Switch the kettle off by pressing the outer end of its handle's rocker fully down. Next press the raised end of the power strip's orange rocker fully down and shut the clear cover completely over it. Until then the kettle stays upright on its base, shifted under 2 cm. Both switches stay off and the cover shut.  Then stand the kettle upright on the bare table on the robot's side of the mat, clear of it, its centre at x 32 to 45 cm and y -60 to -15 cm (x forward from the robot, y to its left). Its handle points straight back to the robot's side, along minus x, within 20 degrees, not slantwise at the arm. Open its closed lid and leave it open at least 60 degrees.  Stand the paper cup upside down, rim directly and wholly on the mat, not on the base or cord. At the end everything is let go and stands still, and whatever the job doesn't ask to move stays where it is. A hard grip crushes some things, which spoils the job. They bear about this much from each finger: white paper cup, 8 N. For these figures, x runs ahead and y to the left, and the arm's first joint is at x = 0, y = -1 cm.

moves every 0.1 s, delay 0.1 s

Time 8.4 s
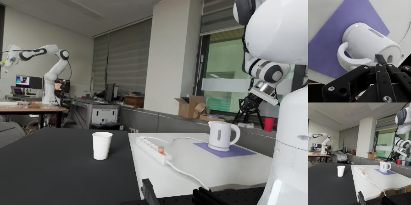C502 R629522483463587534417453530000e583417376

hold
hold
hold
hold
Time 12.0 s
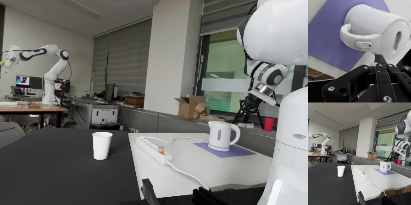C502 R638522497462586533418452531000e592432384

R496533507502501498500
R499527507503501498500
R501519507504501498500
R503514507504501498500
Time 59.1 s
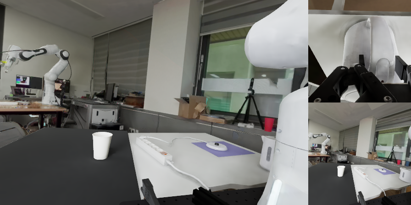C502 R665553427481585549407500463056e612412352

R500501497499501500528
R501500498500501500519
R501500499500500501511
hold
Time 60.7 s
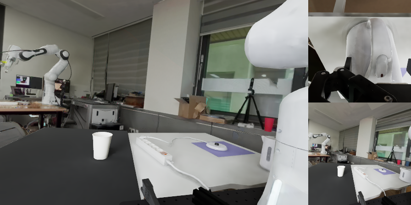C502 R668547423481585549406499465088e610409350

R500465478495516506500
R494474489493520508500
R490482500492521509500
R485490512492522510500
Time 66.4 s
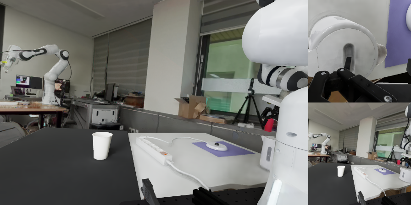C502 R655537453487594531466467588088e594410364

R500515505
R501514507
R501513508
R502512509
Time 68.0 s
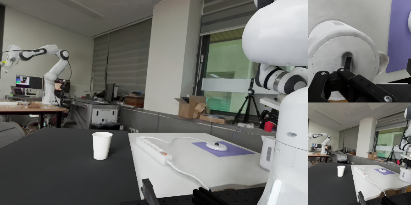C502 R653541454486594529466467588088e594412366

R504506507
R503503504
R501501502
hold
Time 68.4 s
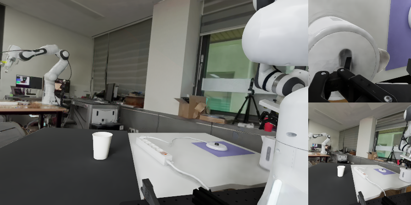C502 R654543456487594531466467588088e595413368

hold
hold
hold
R500500499502500501500
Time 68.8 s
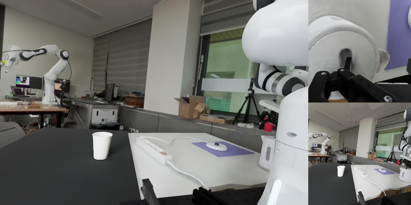C502 R654543456487594531466466588088e595413368

R500500499504500502500
R499499498506500503500
R499498497507500504500
R499498495509500504500
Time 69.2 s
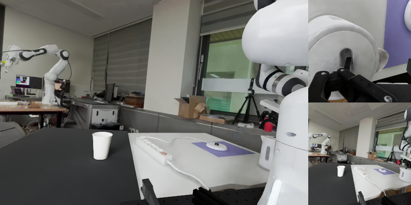C502 R655542457486593534466463587088e595413368

R498498493509500504500
R497497491510499505500
R495497490509499505500
R495495488510499505500
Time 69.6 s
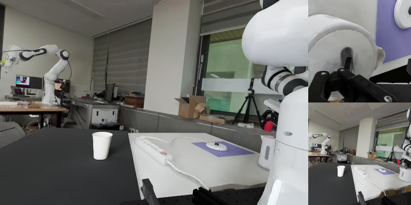C502 R656540458483587545469451582088e599413365

R494493488510498505500
R493493487511498506500
R493492486511497507500
R493491486512497507500
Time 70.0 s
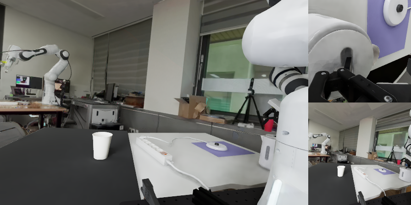C502 R656538458480581555471441576088e602412362

R493491485513497507500
R493491485513497507500
R493491484513497507500
R493491484513497507500
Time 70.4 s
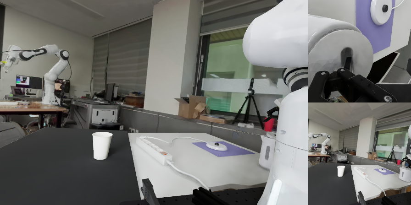C502 R657534458476571566475430566088e605411358

R494492484512498507500
R493495486508498505500
R492499487504498504500
R491501489502498502500
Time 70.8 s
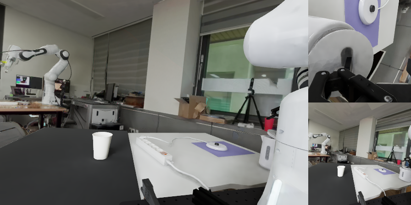C502 R657531456472562574478421558087e607410355

R491502489
R492503489
R492503489
R492503489
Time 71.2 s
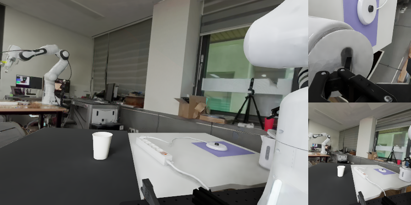C502 R657531456472561574478421557087e608410354

R492503489
R494496489
R497489490499498501500
R499485490497498500500
R501480490494498500500
R501481491489499498500
R501482492485500496500
R499487495480500493500
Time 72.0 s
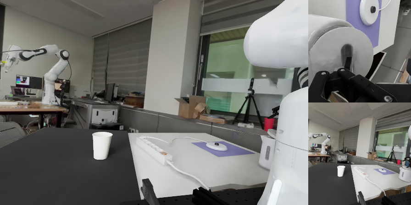C502 R658529455472565571476424560087e607409354

R496492497476501492500
R495495498474501491500
R495497498474502491500
R497498497474502490500
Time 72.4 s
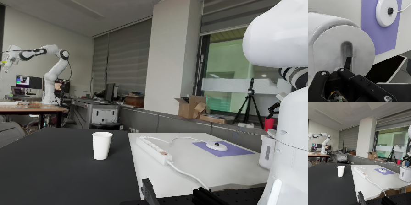C502 R658530455476579557470438573087e602408356

R500498495475503490500
R502499495475503490500
R503501495475503490500
R504503495474503490500
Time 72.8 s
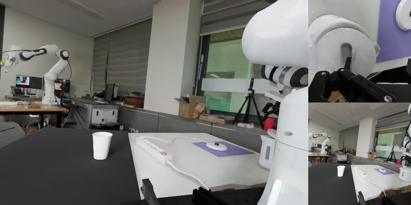C502 R657531456486593533464464586087e595408362

R503504495473503490500
R504504494473503490500
R505504494472503490500
R507506492472504490500
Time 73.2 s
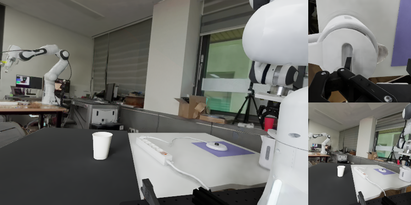C502 R656533456496599510461489591087e591412368

R510506490473504489500
R511504490479504491500
R512502490483504492500
R512500488485504493500
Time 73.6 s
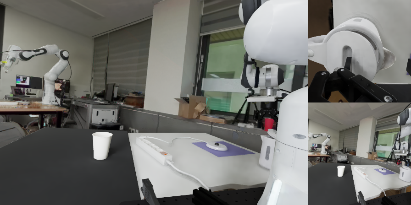C502 R655537456504599490460511591087e588419376

R512498486485504493500
R511497486485504493500
R510497486486504493500
R509495488488504494500
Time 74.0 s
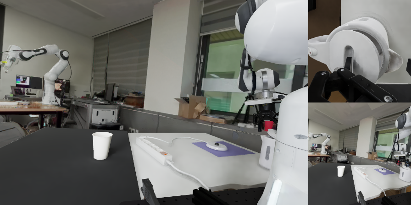C502 R656540455507598480461522589087e587424380

R509492489491504495500
R509489489493504495500
R508487489494504496500
R507486488495504496500
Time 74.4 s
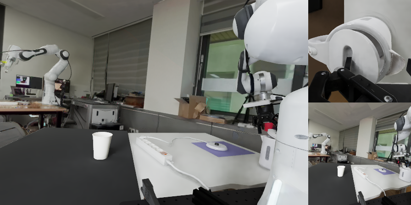C502 R657542455509596475461526588087e587427382

R506486488495504497500
R504488490496503497500
R501491493497502499500
R499495495
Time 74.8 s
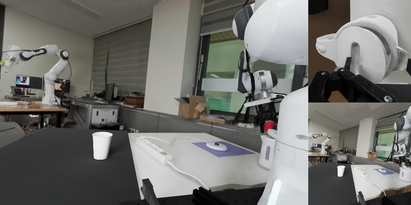C502 R659540453511595472464531588087e587427383

R498497497
R499499498
R499499499
hold
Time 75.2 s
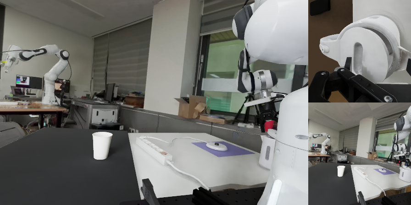C502 R659539452512595470465532588087e586427383

hold
hold
hold
hold
R499501499
R499501499
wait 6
R503500493
R506500486
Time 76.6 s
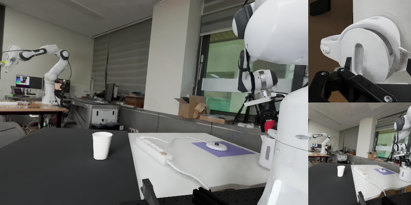C502 R659539452511595470465532588087e586426382

R509500480
R513499477
R514494477503499499500
R514490478503499499500
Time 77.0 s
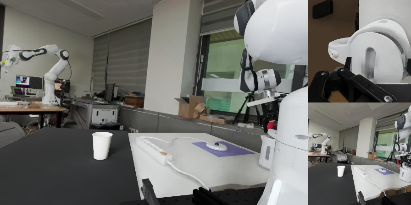C502 R660539446509595469466532588087e587423380

R513483480505499500500
R512478481506498500500
R512475480508498501500
R512474479509499502500
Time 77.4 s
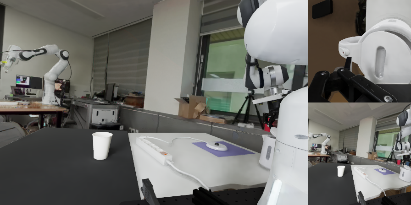C502 R662534441509596472465529589087e587418376

R512476478511499503500
R511479478512499503500
R509485482511500503500
R507491487509500502500
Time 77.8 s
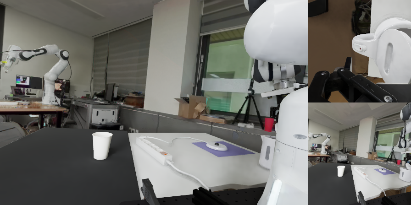C502 R665527434506598480464521591087e587410368

R505494492508500502500
R505496496507500501500
R506497496507500501500
R506498498506500501500
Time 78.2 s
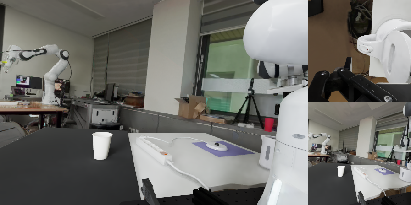C502 R666524430504599485464516592087e587406363

R506498499505500500500
R506499502504500500500
R506500503504500499500
R506500504504500499500
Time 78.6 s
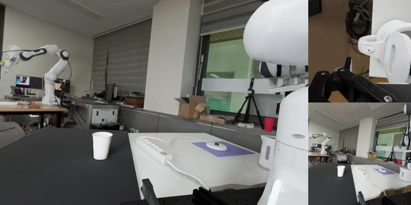C502 R666524429503599487463514592087e588405361

R506501504503500499500
R506500503
R505500502
R503500502
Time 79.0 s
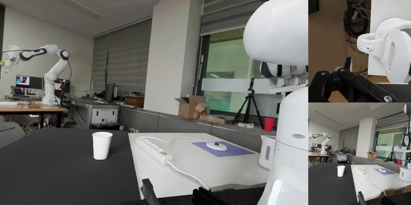C502 R667524430504599489463511592087e588405361

R501501501
hold
hold
hold
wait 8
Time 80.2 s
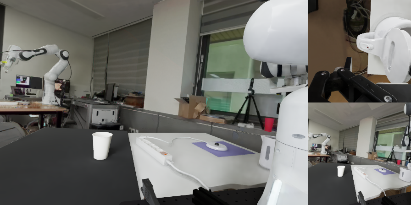C502 R667524430504599489463511592087e587405361

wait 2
R498486507504501502500
R495473512508501503500
R486468513509500504500
R477466510509499504500
R463475504506499503500
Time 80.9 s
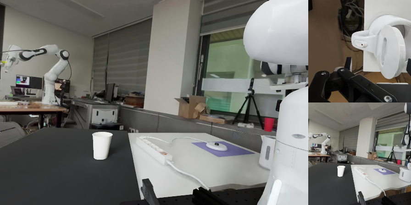C502 R666520433503600495464506593087e587403359

R450485498504499503500
R443492494502500503500
R442495493
R443495491
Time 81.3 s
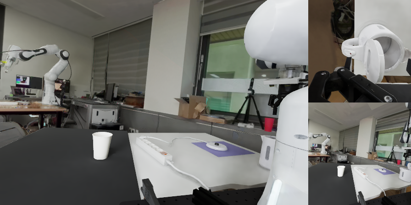C502 R655516435500600499462501593087e583399354

R446495490
R446495489500500500460
R446496488499499500460
R448496488499499500460
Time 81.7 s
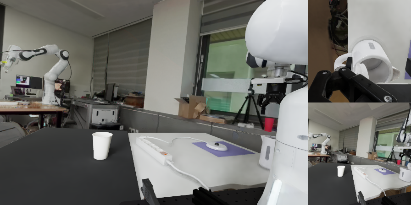C502 R640517435498600499462501592080e579396349

R448497489499499500460
R449498489499498501468
R449498490499498501477
R450499490499497501486
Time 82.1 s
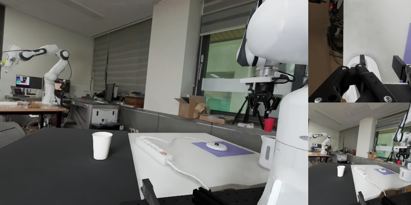C502 R624518434496600497459501591044e576394344

R450499490498497501495
R451499490498497500500
R451499491498497500500
R451499491498497500500
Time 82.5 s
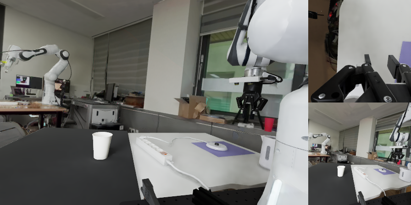C502 R609520433493600495455502589034e574393342

R452499491498497501500
R452500490499498501500
R452500490499498501500
R451499491499498502500
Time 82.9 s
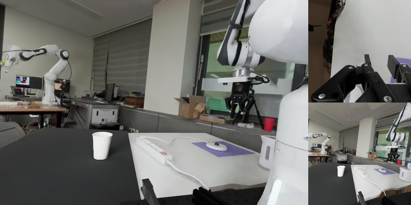C502 R595522432492599492451503587034e571392340

R450499492499498502500
R449499493499498502500
R450500493499498502500
R450500493499498503500
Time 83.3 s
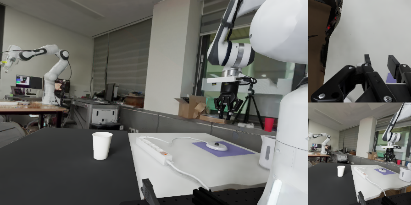C502 R581523431491599490446504584034e569392340

R450500493498498503500
R451500493498499502500
R451501493498499502500
R450502493498498502500
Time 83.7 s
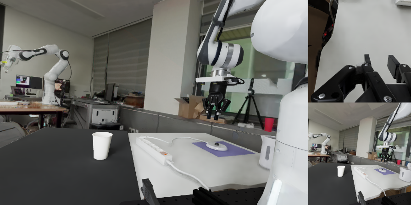C502 R566525431488599488443503582034e567392340

R451503493498498502500
R451504494497498502500
R452505495497498502500
R452506497497498502500
